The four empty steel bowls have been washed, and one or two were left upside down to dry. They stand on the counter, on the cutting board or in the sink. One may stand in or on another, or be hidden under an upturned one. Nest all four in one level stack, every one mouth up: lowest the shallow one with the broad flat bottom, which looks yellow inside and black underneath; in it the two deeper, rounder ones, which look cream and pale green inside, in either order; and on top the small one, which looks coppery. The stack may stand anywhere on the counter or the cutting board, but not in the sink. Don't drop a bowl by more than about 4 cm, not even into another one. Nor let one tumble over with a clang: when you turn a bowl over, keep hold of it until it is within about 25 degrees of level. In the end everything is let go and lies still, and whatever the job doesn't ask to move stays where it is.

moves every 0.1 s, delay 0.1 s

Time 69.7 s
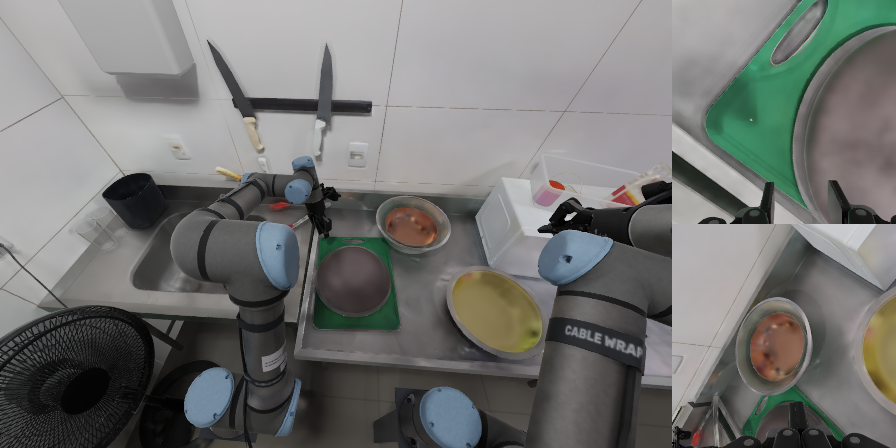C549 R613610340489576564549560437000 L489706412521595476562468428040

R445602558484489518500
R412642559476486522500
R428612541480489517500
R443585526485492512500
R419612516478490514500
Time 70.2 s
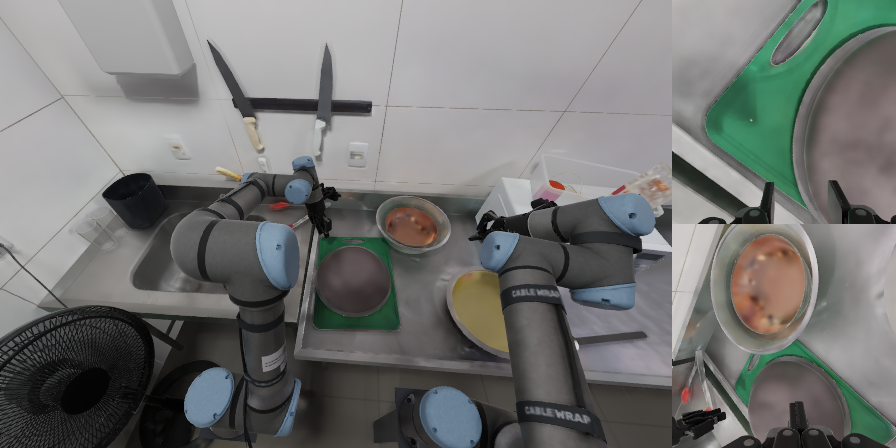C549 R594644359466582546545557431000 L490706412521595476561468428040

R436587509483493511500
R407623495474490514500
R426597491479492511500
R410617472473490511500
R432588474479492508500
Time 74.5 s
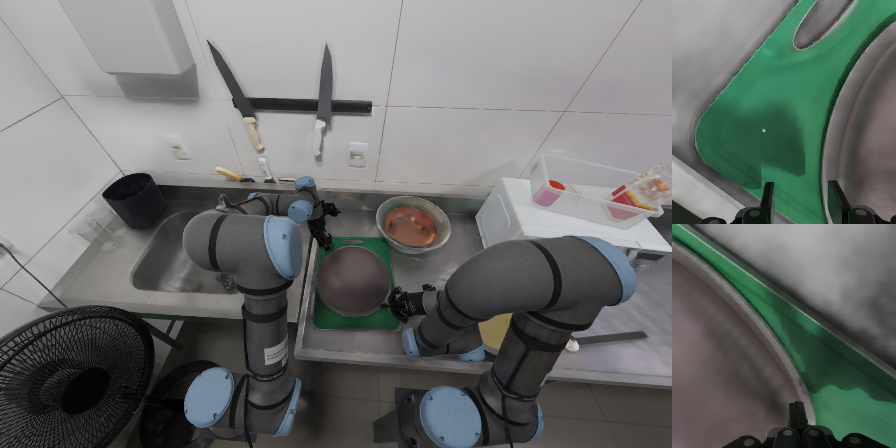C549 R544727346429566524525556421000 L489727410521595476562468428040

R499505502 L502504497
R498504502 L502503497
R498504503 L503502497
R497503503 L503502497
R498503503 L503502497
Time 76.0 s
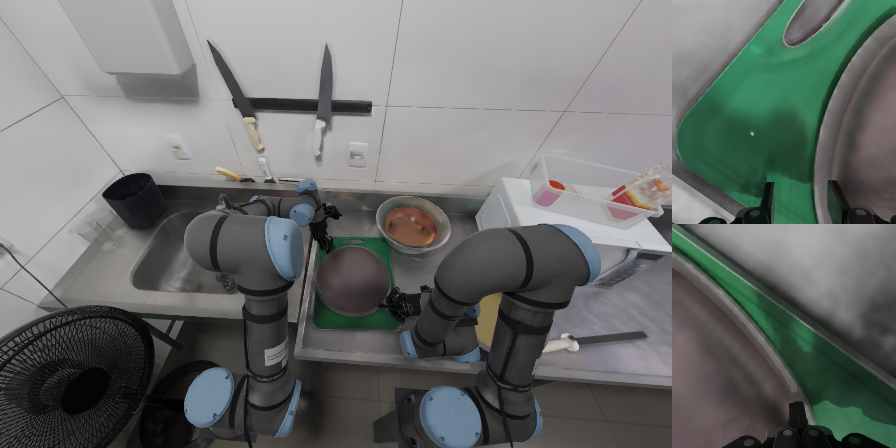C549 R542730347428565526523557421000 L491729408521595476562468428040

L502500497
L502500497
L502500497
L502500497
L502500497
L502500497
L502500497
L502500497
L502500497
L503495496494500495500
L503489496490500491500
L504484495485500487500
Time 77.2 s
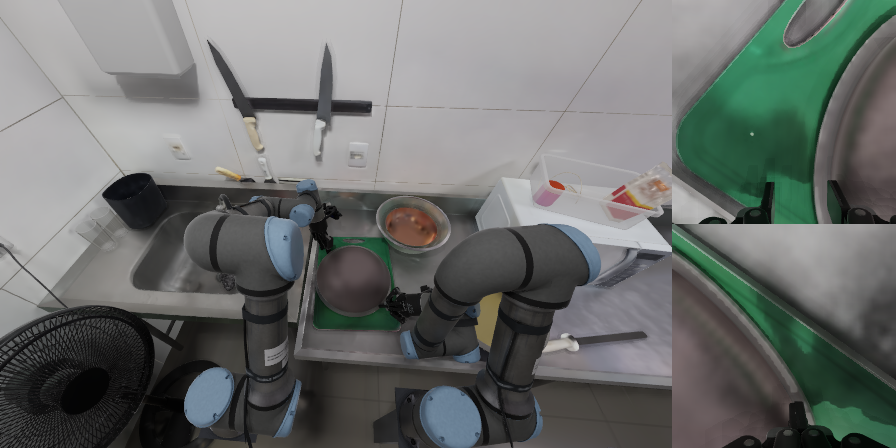C549 R542730347429565526523557421000 L491729408521595475562467428039

L504481495482500485500
L505478494480500483500
L505476494479500482500
L506474493478500481500
L507473493478500481500
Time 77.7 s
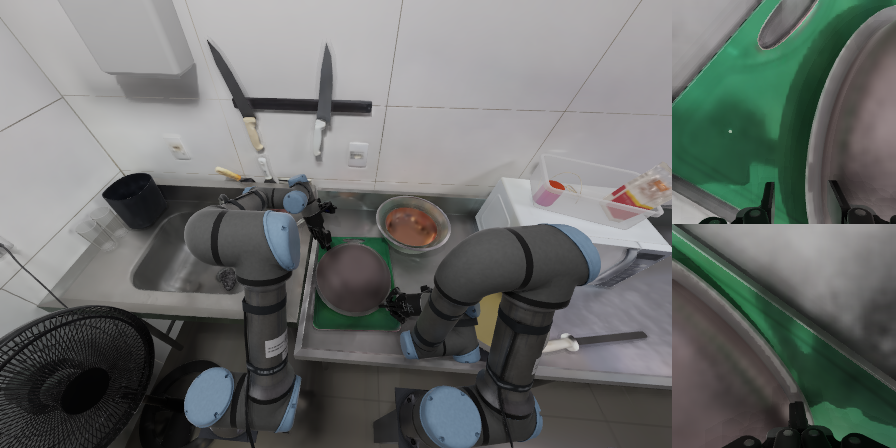C549 R542730347429565526523557421000 L492723407535584459555446436039

L508472492477500480500
L509472491477500480500
L509472490477500480500
L510473489477500480500
L510473488478500481500
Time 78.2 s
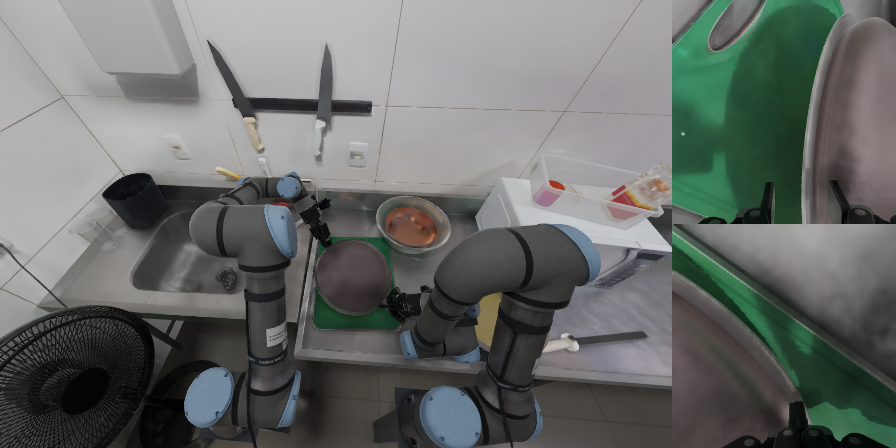C549 R543730347429565526523557421000 L494715404550564441541423451039

L510473488478500481500
L510474488479500482500
L510474488479500482500
L510475488479500483500
L510475489480500483500
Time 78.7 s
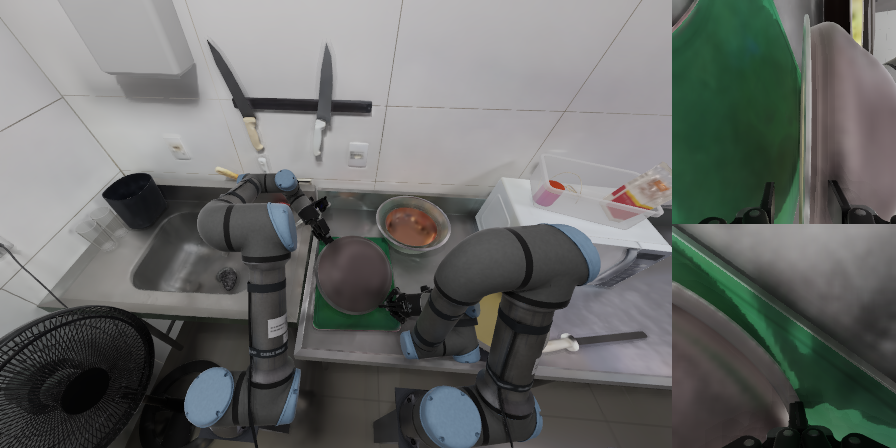C549 R543730347429565526523557421000 L497707401560539430525408470040

L510475489480500484500
L510476489481500484500
L510477489482500484500
L511477489482500484500
L511478489483500485500
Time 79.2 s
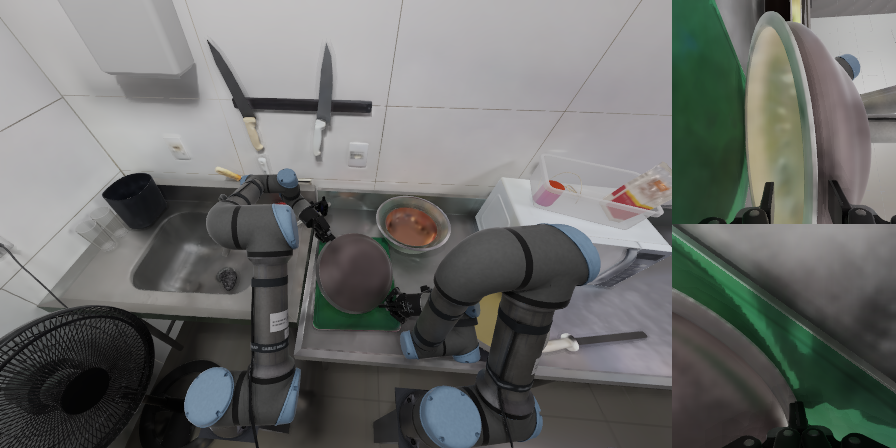C549 R543730347429565526523557421000 L500699397564513425509401490040

L511479489483500485500
L511479489483500486500
L511480488484500486500
L508485491488500490500
L506490494492500493500
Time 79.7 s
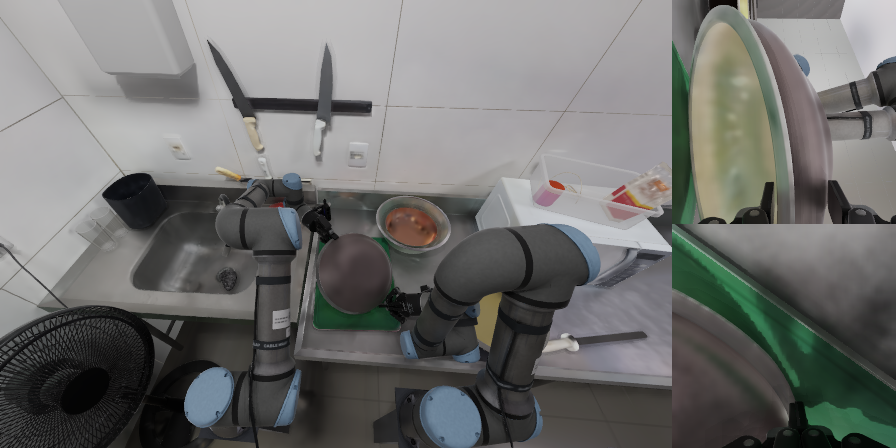C549 R542730347429565526523557421000 L503693394564490424493401508040

L504494496495500496500
L503497498498500498500
L500500500500500500500
L500500500
hold
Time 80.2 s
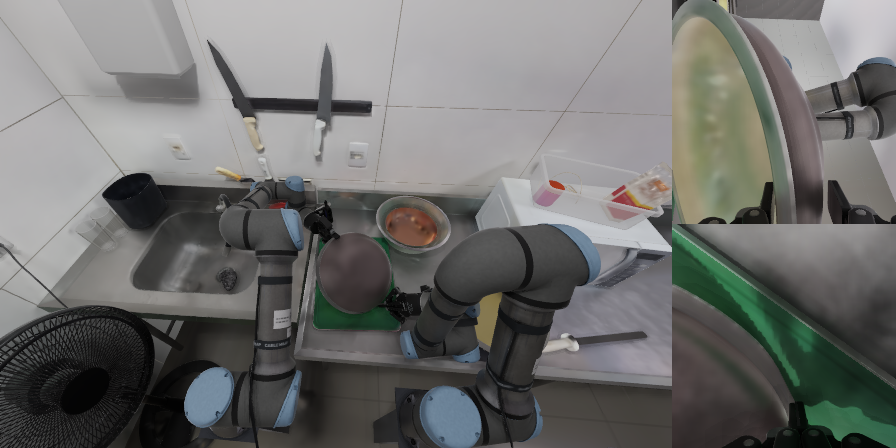C549 R542729347428565526523558422000 L504691393564483425489401513040

hold
hold
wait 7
R503495497
R506490494
R513477486498498498500
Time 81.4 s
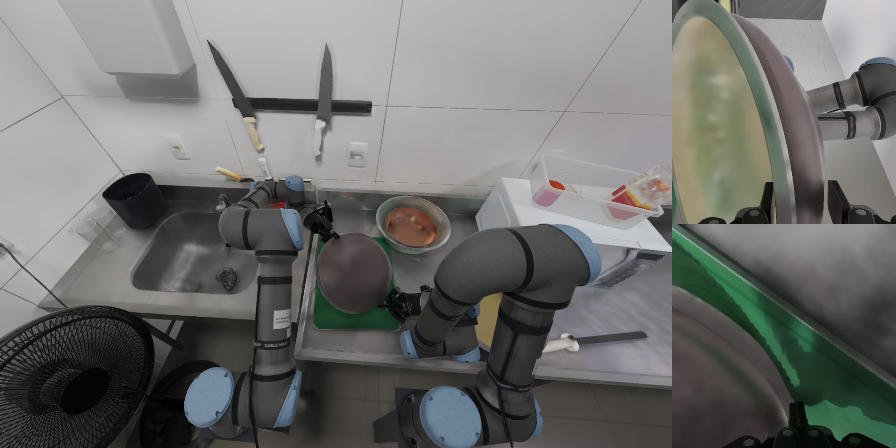C549 R543729347429565526523557421000 L504691393564484425490401512040

R519466478495496496500
R523456474492494493500
R521458474492493493500
R523452473490492491500
R518460477491493492500
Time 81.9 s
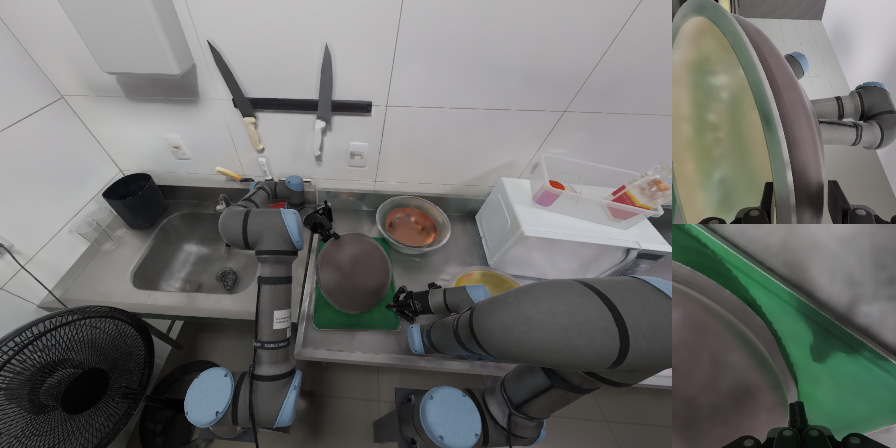C549 R548720342431569520529552420000 L504691393564484425490401512040

R523453472489491490500
R527446467487490489500
R532439461484488487500
R537434455483487485500
R529447463486489488500
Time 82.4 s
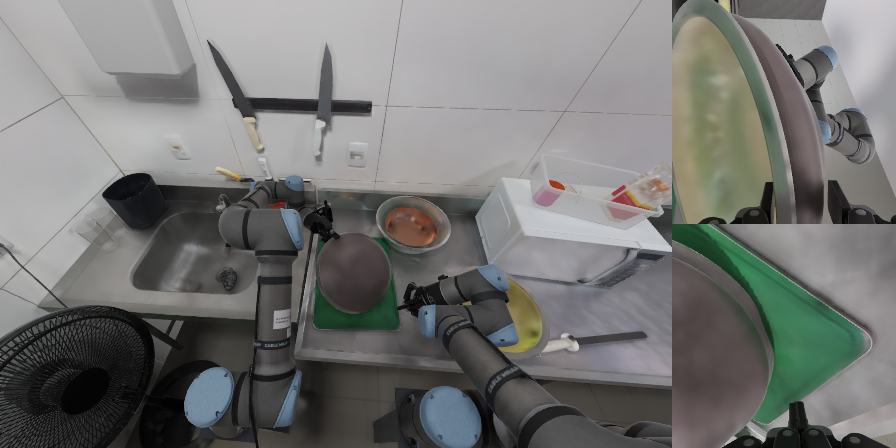C549 R555706334438578504541538417000 L504691393564484425490401512040

R528450463486489488500
R527454465486489489500
R520466474490492491500
R515476482493494494500
R509486490496497497500
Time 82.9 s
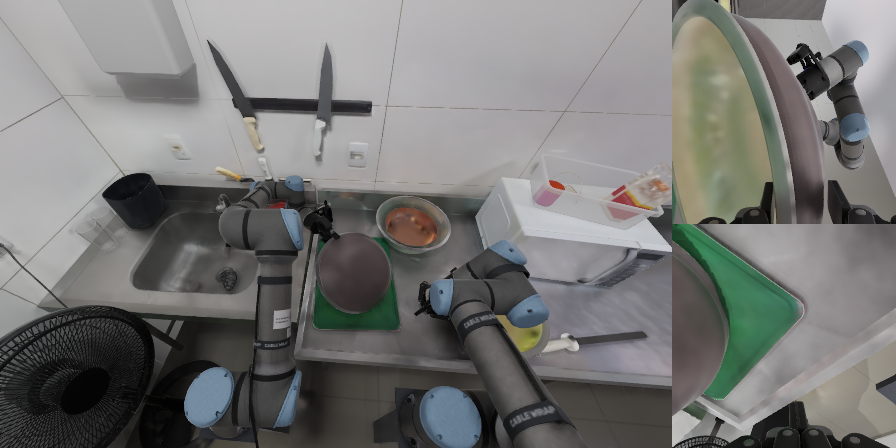C549 R563692324448584486554520418000 L504691393564484425490401512040

R504493495498498498500
R502496498
R501498499
hold
hold
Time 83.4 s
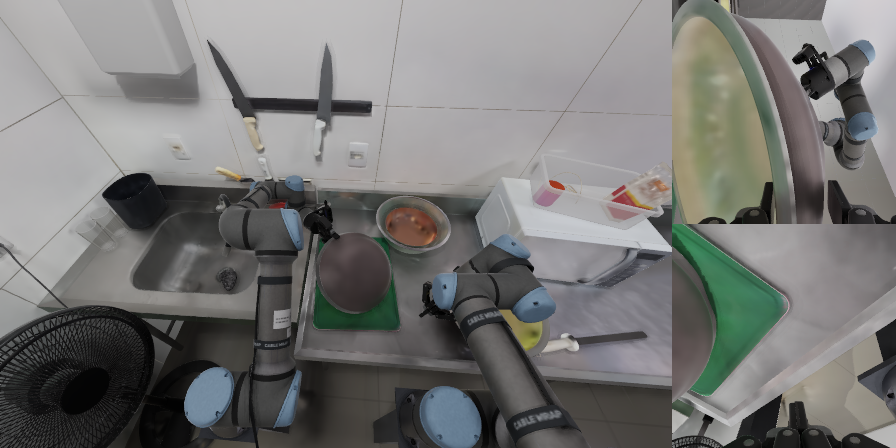C549 R565689322451585483556516419000 L504691393564484425490401512040

hold
hold
hold
R500500501 L502495498499500499460
R500499502 L504490495499500499460
R501498502 L506484493499500499460
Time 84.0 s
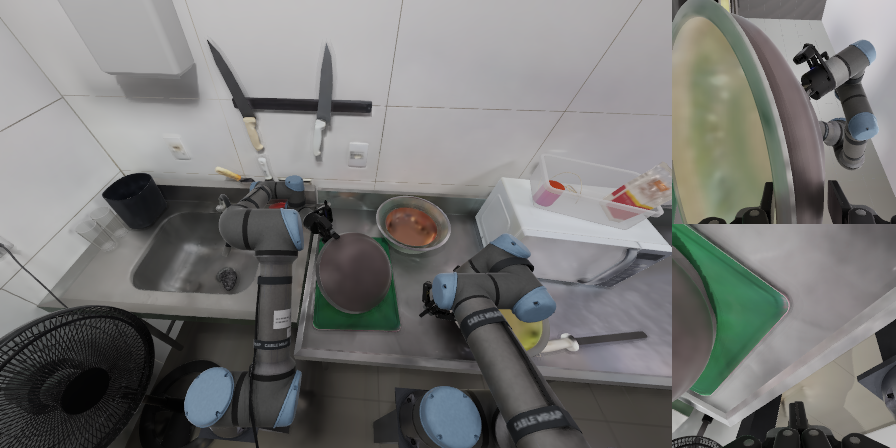C549 R565689322451585483557516419000 L504691393564484425489401512040

R501498502501501500500 L508481491499499499461
R503496503 L509479489499499499467
R504494504503501500500 L510478489499499499468
R505492506503501500500 L511479488499500499468
R506491506504501500500 L510480488
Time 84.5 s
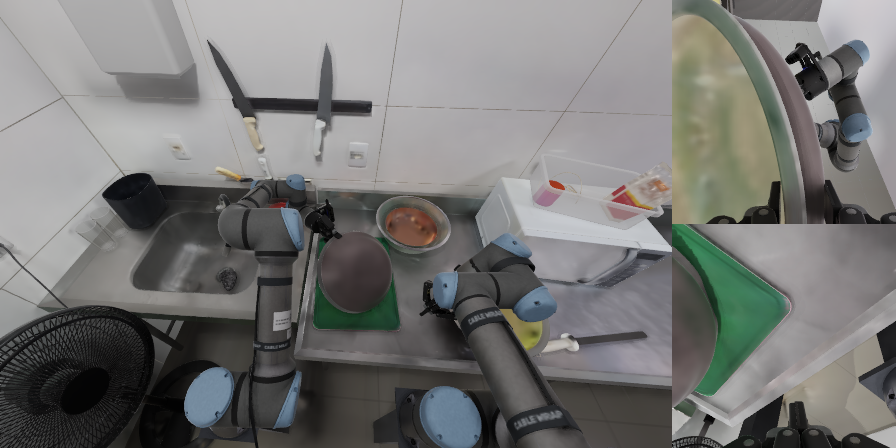C549 R565688322451585484556517419000 L506686390564482425488402514031

R509486509505502500500 L513477485500500500470
R512482512507502499500 L516474481500500500471
R517475516509503498500 L519471477500500500471
R520469519511504498500 L522469475
R520469517511504498500 L520474477
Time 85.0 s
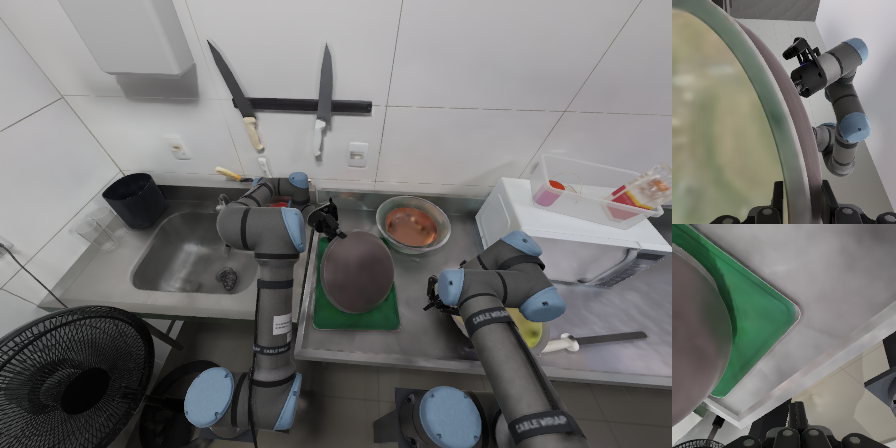C549 R568683326451586490555522419000 L510680386564482425488402514027

R519472515510503498500 L517478480
R517475512509503498500 L514482483500500500475
R515477510508502498500 L513485485500500500476
R514479510507502498500 L512486486500500500476
R514479509506502498500 L511488486
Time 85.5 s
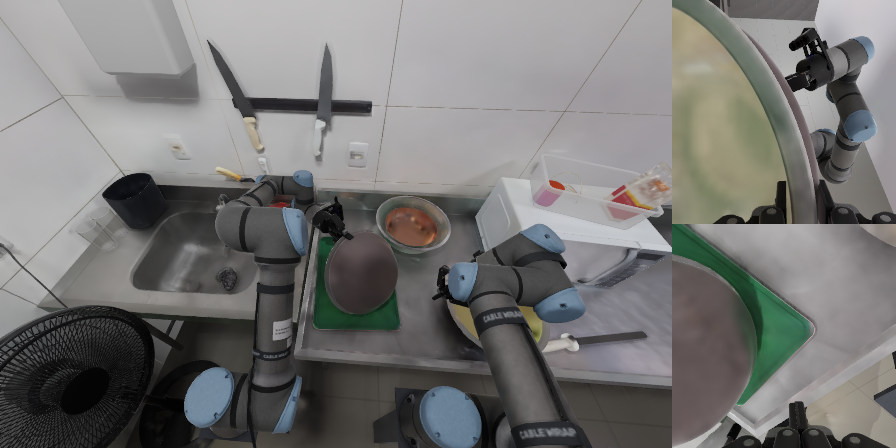C549 R573675330452588500553529420000 L515673380564482425488402514023

R514479508506502498500 L511489487
R514479507506503498500 L510490487
R514479506506503498500 L510490487
R514479506506503498500 L510490488
R513481506506502498500 L509491489
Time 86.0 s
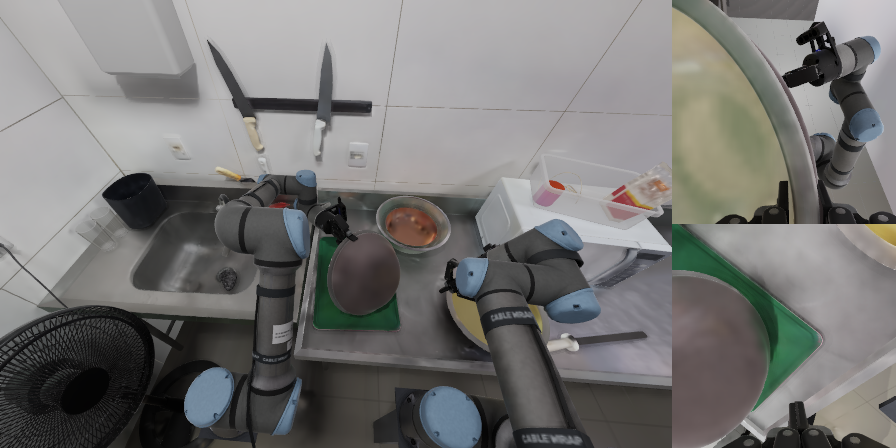C549 R577669332454589507552533421000 L518670376564482425488402514020

R513481506506502498500 L509491489
R513481505506502497500 L509492489
R514480505506502497500 L510492488
R514479504506502497500 L510492488
R514479504506502497500 L510492488
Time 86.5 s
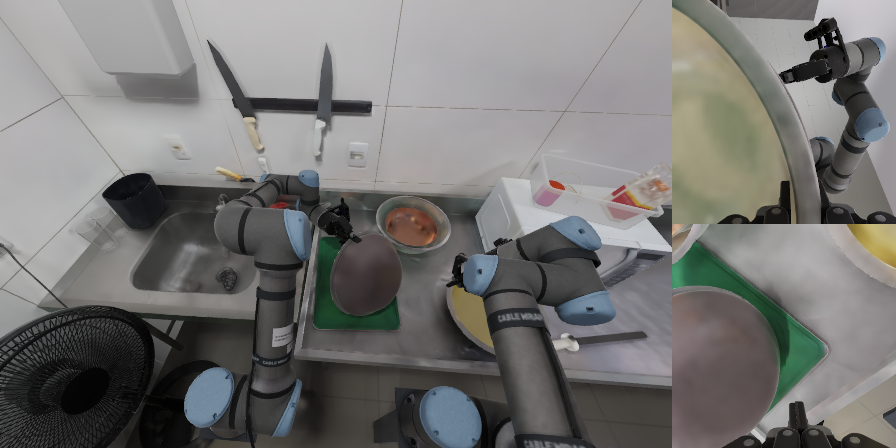C549 R581663334457589514551537422000 L521668373564482425488402514018

R514479504506503497500 L510493488
R512482503505502498500 L508494490
R512482503505502498500 L508494490
R512482502505502498500 L508494490
R513480502505502498500 L508494490
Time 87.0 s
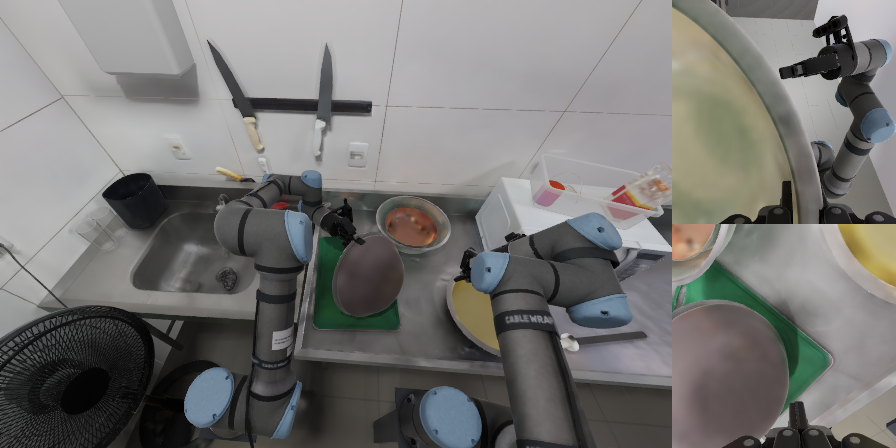C549 R585658335459589520550540423000 L524666370564482425488402514016

R514479502506502497500 L509494489
R514479502506503497500 L509494489
R514479501506503497500 L509494489
R513480501506503497500 L509495489
R513479501505502497500 L509495489
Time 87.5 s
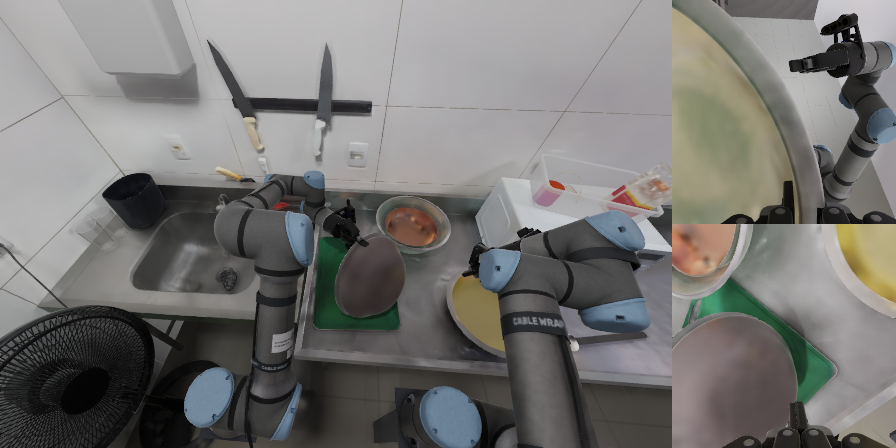C549 R589652336462589526549543425000 L526665367564482425488402514014

R513479500505502497500 L509495489
R513479500505502497500 L509495489
R513479499505502497500 L509495489
R513478499505503497500 L509496489
R514478498506503497500 L509496489
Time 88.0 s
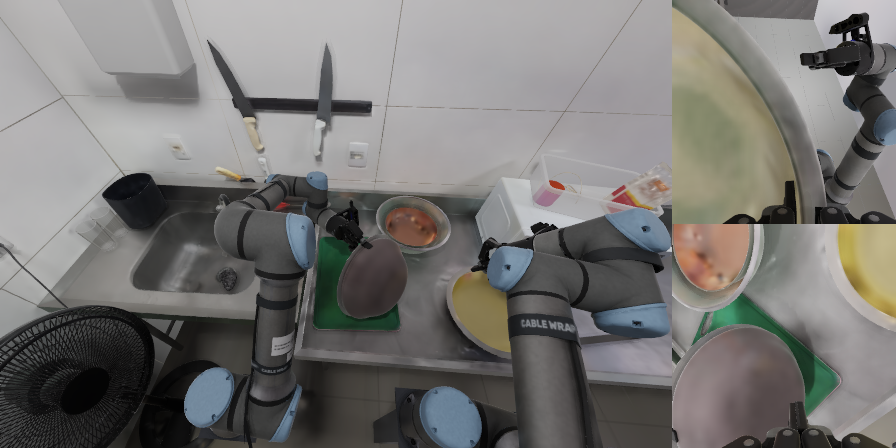C549 R592646336465588532549546426000 L529664364564482425488402514012

R514478498506503497500 L509496489
R511483499504502497500 L507496491
R510483498504502497500 L507497491
R510482498504502497500 L507497491
R511481497505502497500 L508497490
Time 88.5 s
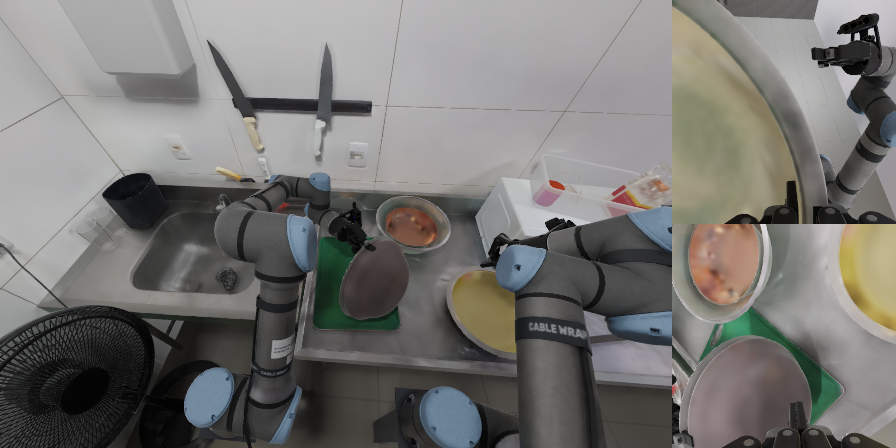C549 R596640336469587537549548427000 L531663362564482425488402514010

R512479497505502497500 L509497489
R513478496505502497500 L509497489
R513478496505503496500 L509497489
R513478496505503496500 L509497489
R510483497504502497500 L507497491
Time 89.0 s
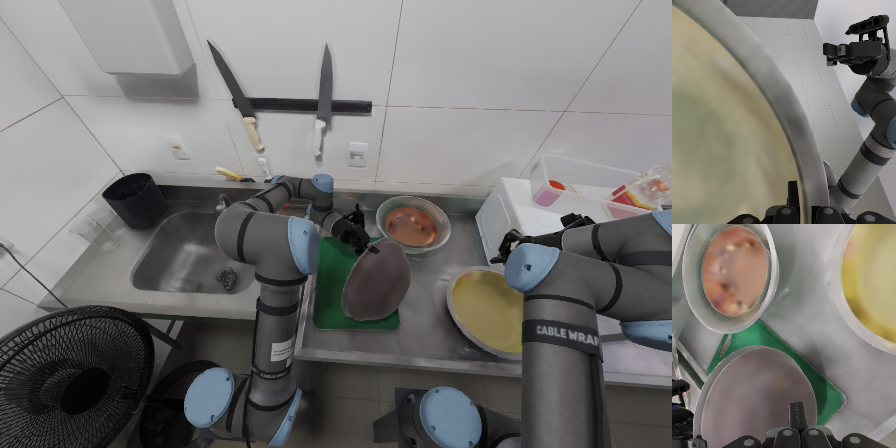C549 R599634335472586542549550429000 L534662359564482425488402514008

R510482496504502497500 L505497493502500501492
R510482496504502497500 L503496495503500502493
R510480495504502497500 L502495497505500504493
R511479494505503496500 L501495498505500504493
R511478494505503496500 L501494498506500505493
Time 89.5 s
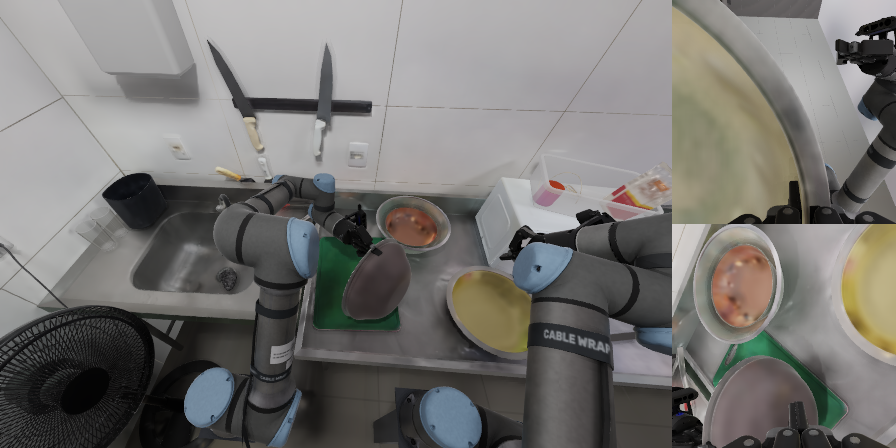C549 R602628334476585547549552430000 L535661357564484425490401512007

R511478494505503496500 L500494499506500505494
R512478494505503496500 L500494499506500505494
R509482495504502497500 L500495499504500504494
R509482494503502497500 L500495499505500504494
R509482494503502497500 L500494499505500504494
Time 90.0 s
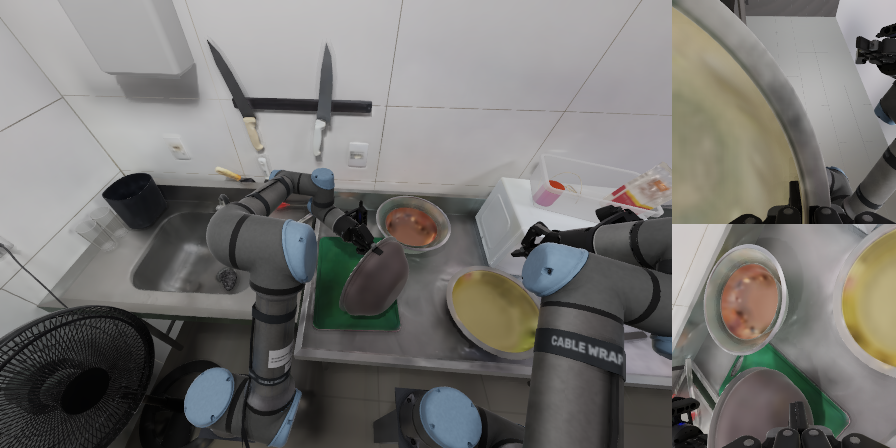C549 R605622333481584551549554431000 L535660357565492424494400506006

R509481493504502496500 L501494499506499505494
R510480492504502496500 L501493499506499506494
R510479492504503496500 L501493499507499506494
R510478492505503496500 L501493498507500506494
R510479492504503496500 L501493498507500506494
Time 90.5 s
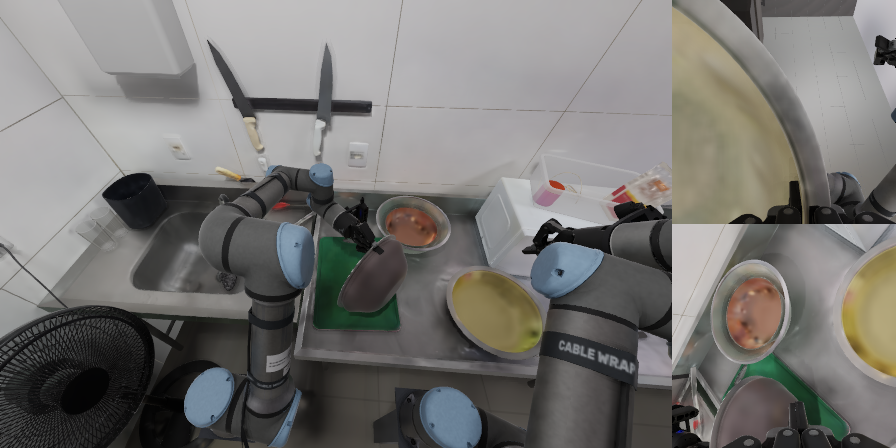C549 R608616331485582555550554433000 L535658357565500424500400500006

R509478491504503496500 L501494498507500506494
R509478491504503496500 L502494497507500506494
R509478490504503496500 L503494496508500506494
R509478490504503496500 L503494496508500507494
R509478489504503496500 L503494496508500507494
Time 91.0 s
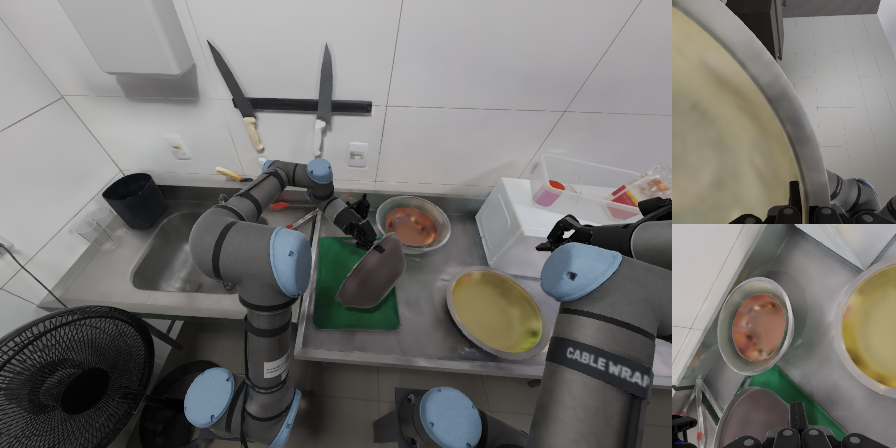C549 R610610328490580559550555434000 L536657356565509425506400493006

R509478489504502496500 L503494496508501507494
R507482491504502496500 L503494496506501506494
R507482491504502496500 L503495496507501505494
R506482490504502496500 L503495496507502505494
R507480490504503496500 L503495495508503506494
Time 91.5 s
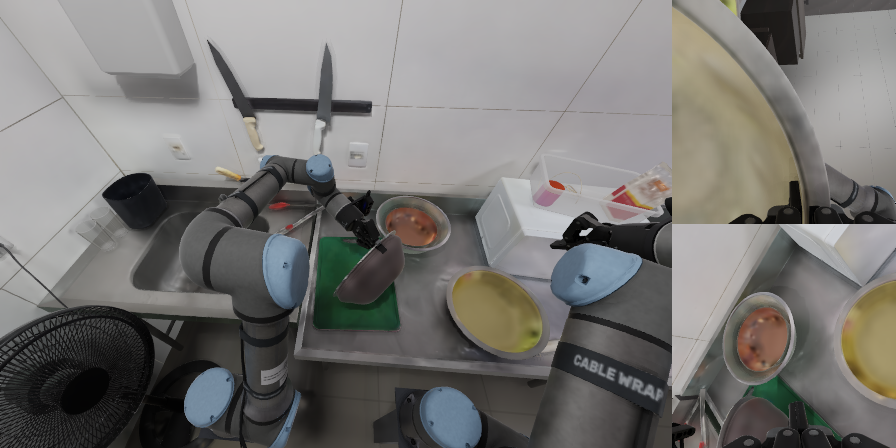C549 R613604325494578562551556435000 L537655356564519425512402485006

R507479489504503496500 L503495495508503506494
R507478488504503496500 L503495495509504506494
R506480489503503496500 L503495496508503506494
R506480489503503496500 L503495496509504506494
R506480488503503496500 L504495496509505506494
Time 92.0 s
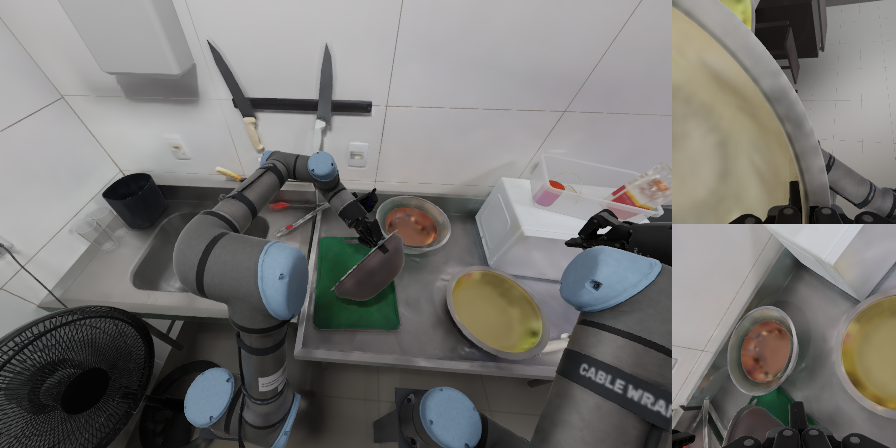C549 R615598323499575566552557436000 L538654354560529425518404477006

R506480488503503495500 L504495496510506506494
R506479487504503495500 L504495496510507506494
R505480488504503495500 L503496496509507505494
R505480487504503495500 L504496496510508506494
R505480487503503496500 L504496495511508507494
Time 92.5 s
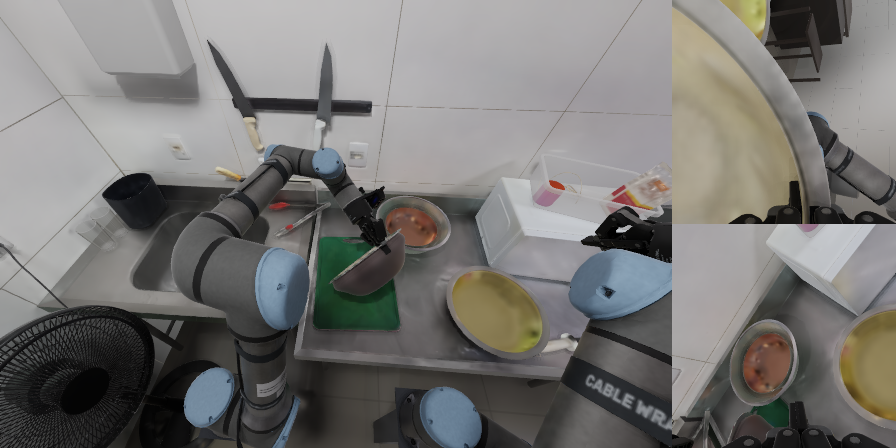C549 R616592319505573568552557436000 L539654354553540425522408467006

R505479487503503496500 L504495495512509507494
R504481487503502496500 L504495495512508507494
R504481487503502496500 L505494495514510508494
R504481487503503496500 L505494494516511509494
R503483488503502496500 L505494495515511508494
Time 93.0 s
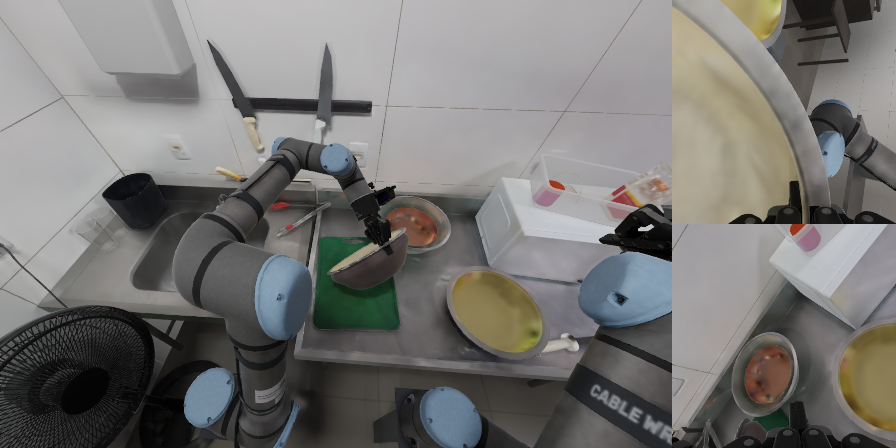C549 R618586316510570571553556437000 L540653352543552426525415454006

R502486490502502497500 L506494494517512508494
R502488491502502497500 L507493494519514508494
R501492494 L508492493522515508494
R501495496 L508492493524516508494
R501497497 L508491493526517508494
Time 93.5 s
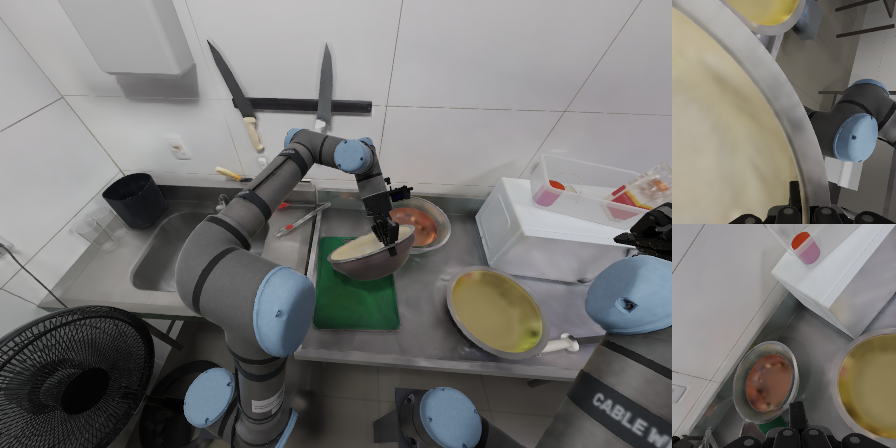C549 R618582313513568572554556437000 L542651350528568432524427436006

R501498498 L509491493527517508494
R500499499 L509491493527517507494
R500499499 L509491493527517506494
L507492495521513504494
L506492495520512503494
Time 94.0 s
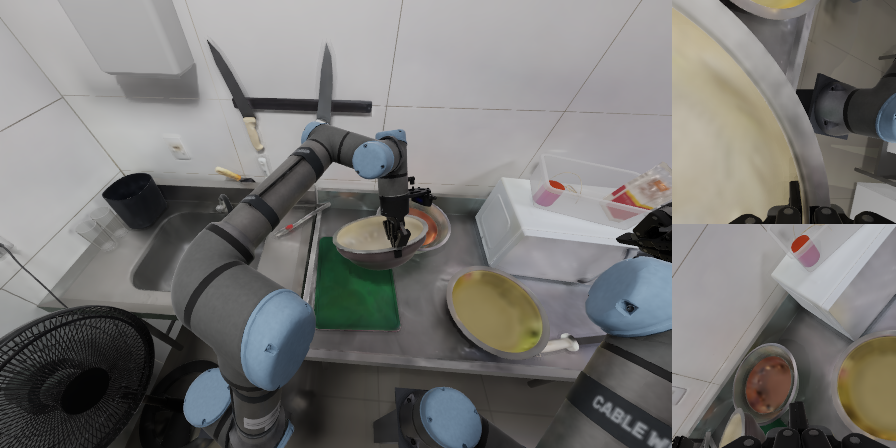C549 R618582312514568572554556437000 L544650348511586450516449416006

L506492496519512502494
L506493496517511502494
L505494495517511501494
L505494496516510501494
L505495496515510500494
